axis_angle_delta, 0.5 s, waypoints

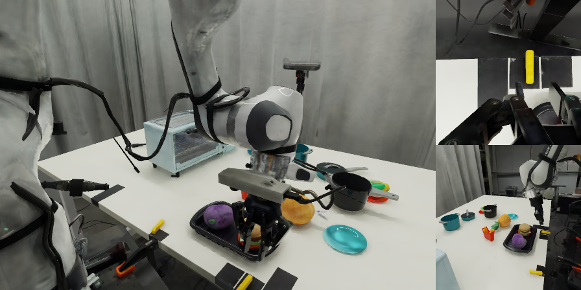R 358 -88 78, -32 -9 -94, -22 98 -2, 35. Camera 40 -375 494, 58 73 -37, 78 -63 -2

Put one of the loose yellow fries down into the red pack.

position: -1.0 -0.1 -5.5; rotation: 0.69 0.64 0.35 1.3; gripper: 3.4
